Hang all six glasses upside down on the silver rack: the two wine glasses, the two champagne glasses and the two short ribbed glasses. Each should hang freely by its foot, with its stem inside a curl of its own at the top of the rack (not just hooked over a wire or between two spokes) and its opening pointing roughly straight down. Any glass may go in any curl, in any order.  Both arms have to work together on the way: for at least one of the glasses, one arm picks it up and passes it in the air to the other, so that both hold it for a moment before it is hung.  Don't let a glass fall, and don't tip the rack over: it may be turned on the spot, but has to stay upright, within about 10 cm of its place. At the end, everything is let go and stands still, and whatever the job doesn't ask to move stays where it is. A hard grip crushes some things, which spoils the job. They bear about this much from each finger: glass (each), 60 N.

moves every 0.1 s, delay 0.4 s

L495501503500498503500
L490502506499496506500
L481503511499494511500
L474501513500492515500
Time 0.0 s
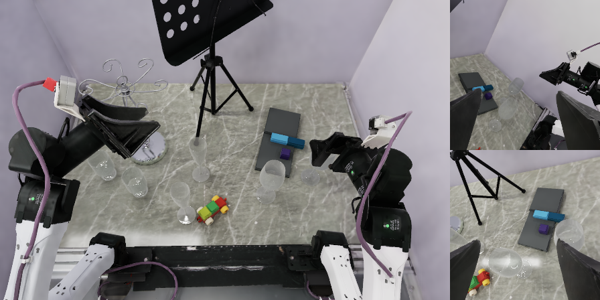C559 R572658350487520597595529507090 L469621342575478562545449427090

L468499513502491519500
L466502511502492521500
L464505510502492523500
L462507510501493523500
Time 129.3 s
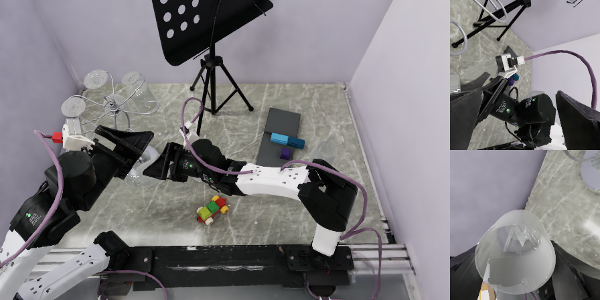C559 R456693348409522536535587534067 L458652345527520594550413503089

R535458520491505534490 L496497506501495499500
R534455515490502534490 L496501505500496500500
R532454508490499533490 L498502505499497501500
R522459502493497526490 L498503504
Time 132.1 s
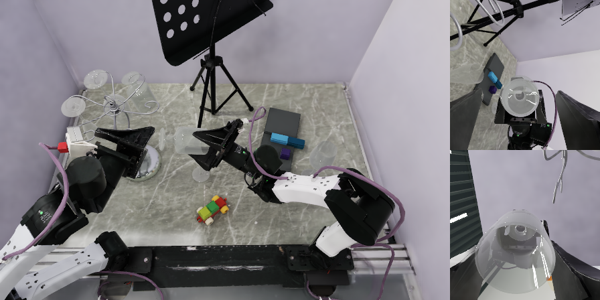C559 R486661354416468545463593497067 L460652347521515597536407506089

R499501502
hold
hold
hold
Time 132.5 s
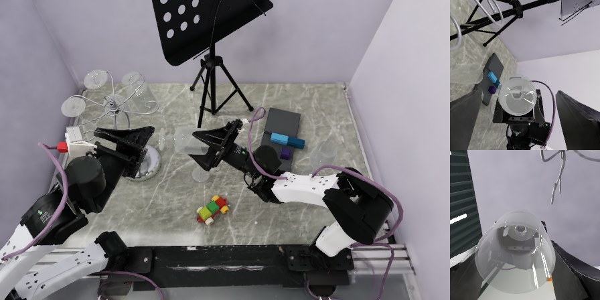C559 R485662354416469545463593496067 L460652347521515597536407506089

L505503504501499499500
L510507508
L513509511501498498500
L515512514
L516515514
L512512511
L510510510
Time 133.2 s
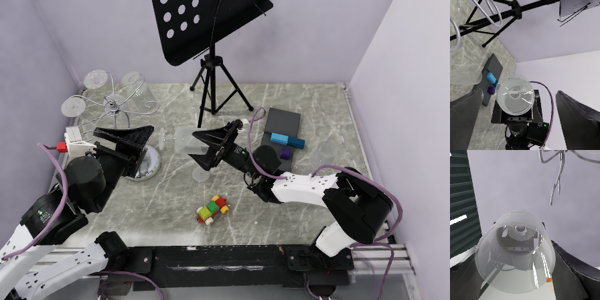C559 R485662354417469546463593496067 L460651348521513597535407505089

L510508509
L510510510
L511512511
L511513511
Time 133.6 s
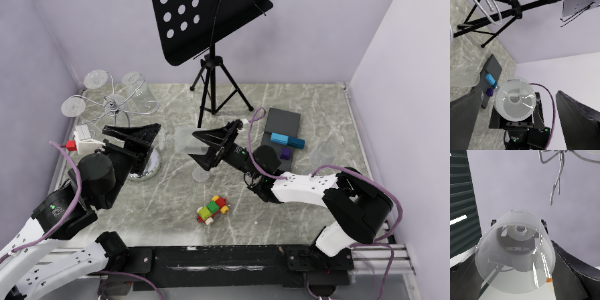C559 R485663355417469546464593496067 L463653350520514597535406506089

L509511508
L507510506
L505509504
L503509504
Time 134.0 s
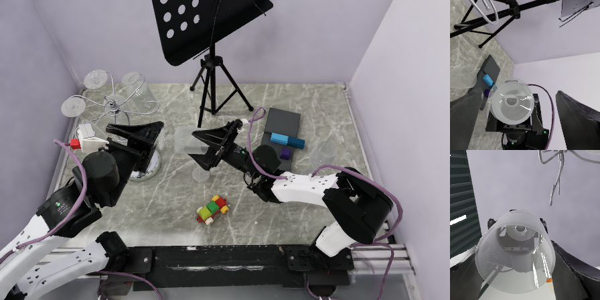C559 R485662355417469546464593496067 L465653352520513597534406505089

L503510504499498501460
L503510504499498501460
L503509504499499501460
R499503498 L504503502500500499486
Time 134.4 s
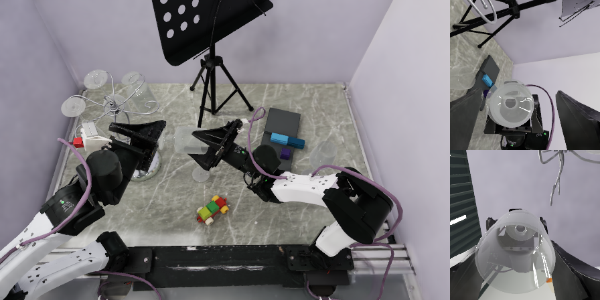C559 R485662355417469546464593496067 L466653353520513597534406505089

R499502497 L505503500500501500487
R498503497 L506501499
R499504497 L506500499500503499500
R499504497 L506500498500503499500
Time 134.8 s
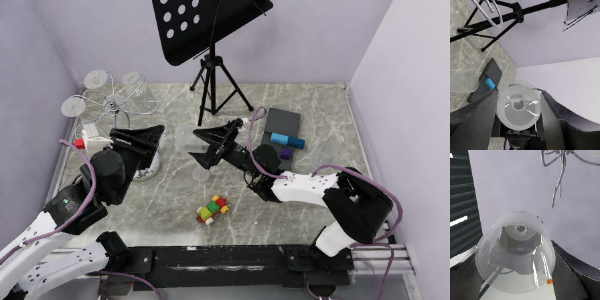C559 R486662356417469547463593496067 L465655354516513598535407507048

R499503497 L506500498500503499500
R499503498 L505500498500503499500
R499503498 L505500498500503499500
R499503498 L505500498500503499500
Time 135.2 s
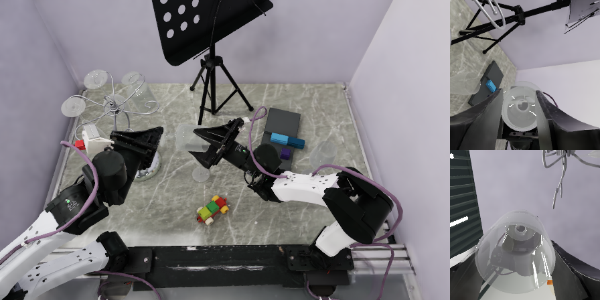C559 R486662356418468547463593497067 L465656354515513598535407507040

R499503498 L505500498500503499500
R499503498 L505500498500503499500
R499503498 L505499498500503499500
R499503498 L505499498500503499500
R499503498 L505499498500503499500
R499503498 L505499498500503499500
R499503498 L505499498500503499500
R499503498 L504499498500503499500
R499502499 L504499498
R499502499 L504499499
R499502499 L504499499500503499538
R499502499 L504499499500503499538
R498501498 L502501499499502500528
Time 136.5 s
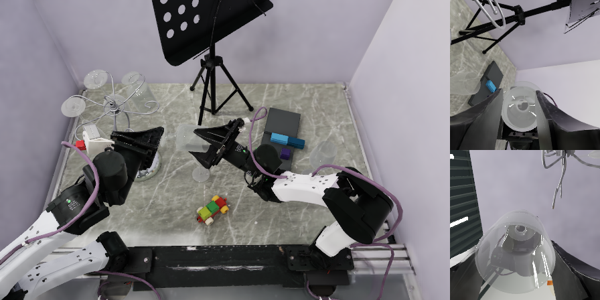C559 R486662356418468547463593497067 L465656354515513598535407507040

R501498500 L490504503499494503500
R503497503 L483501506500490503500
R503497503 L482500506500490503500
R503497503 L482500506500490503500
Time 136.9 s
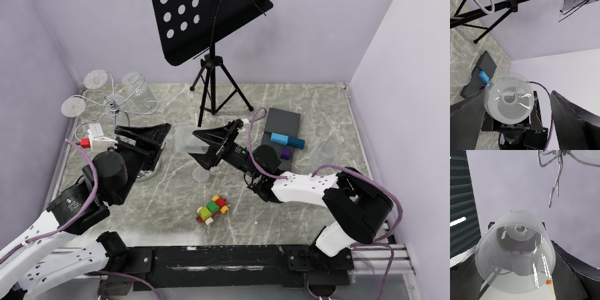C559 R485663355417470547464593496067 L470655353525512596532405504076

R502497503 L484500505500491503500
R502497502 L486499504501492502500
R502497501 L489498503501494502500
R501497501 L492497501501496501500
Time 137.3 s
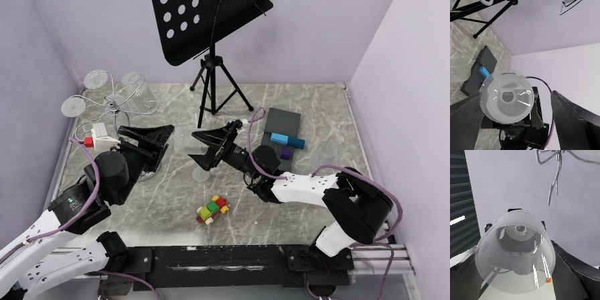C559 R485663355416470546465593496067 L471656353526513596533406504077

R501497501 L496497500
R501497501 L499497500
R501497501 L501497499
R501497501 L501496499
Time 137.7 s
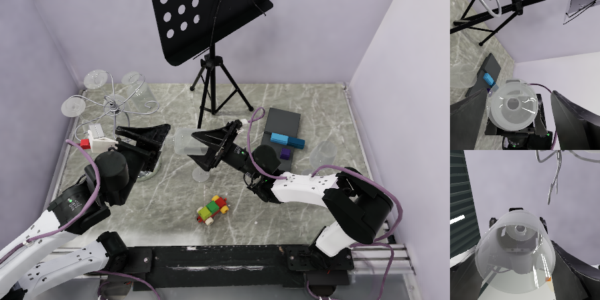C559 R485663354416470545465594496067 L468657354520514597534406506077

R501497501 L502497499
R501497501 L502498499
R501497501 L502499499
R501497501 L502501499
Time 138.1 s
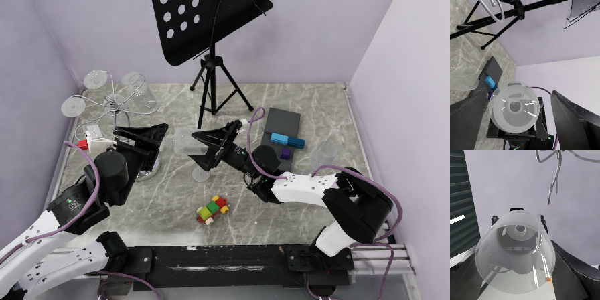C559 R485663354416470545465594496067 L466657354518514597534406507077

R501497501
R501498501
hold
hold
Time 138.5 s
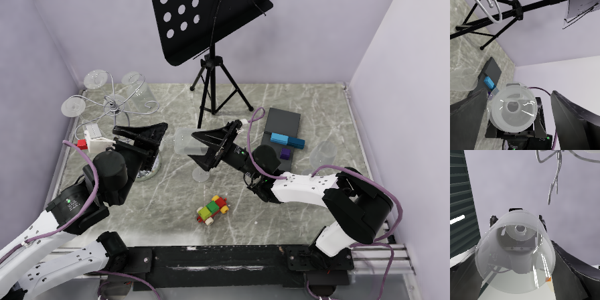C559 R485663354416470545465593496067 L466656354518513597534406506077

hold
hold
hold
L502502499501500501492
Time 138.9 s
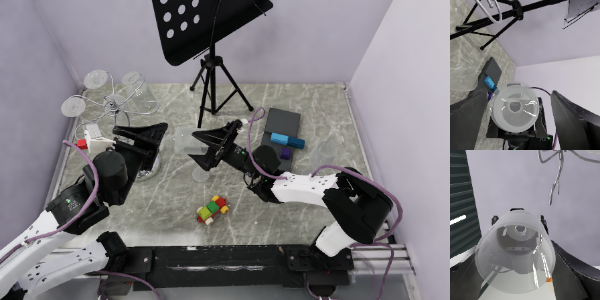C559 R485663354416470546464593496067 L466656354518513597534406506077

L503504497501499503492
L503504497501499503494
L501504499
L498504502500497501500
L498504503
L498504502500498501468
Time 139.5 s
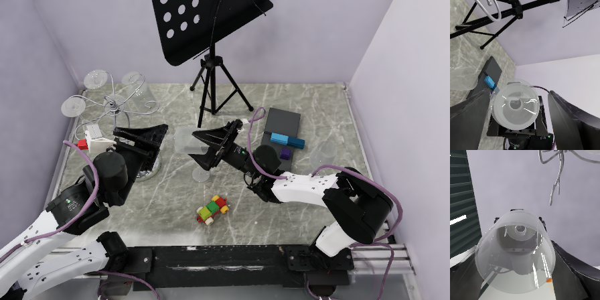C559 R485663355417469546464593496067 L467656353519513597535407505070

L499504502500498501468
L499504502500498501476
R499502500 L500503502500499500484
R499502500 L500503502500499500484
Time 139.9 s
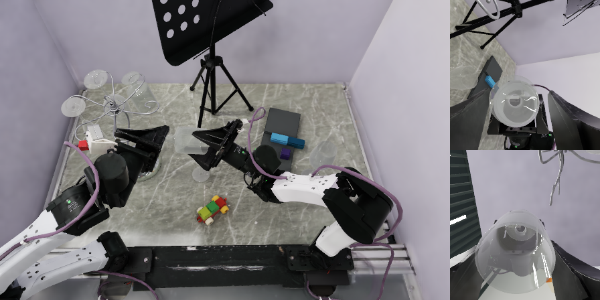C559 R485663355417469546464593496067 L467656353519513597536407505066

R499502499 L500503502500499500484
R499502499 L500503501
R499501499 L500502501
R499501499
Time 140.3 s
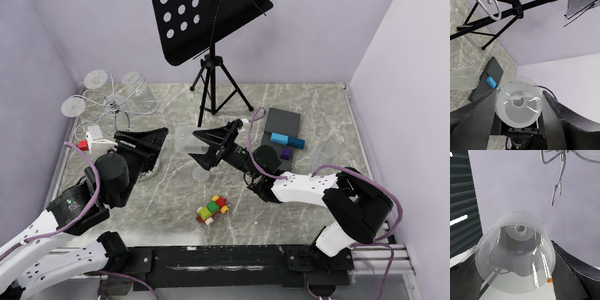C559 R485662355417469546463593496067 L467656353518513598537407505055

R499501498
R499501499
hold
hold
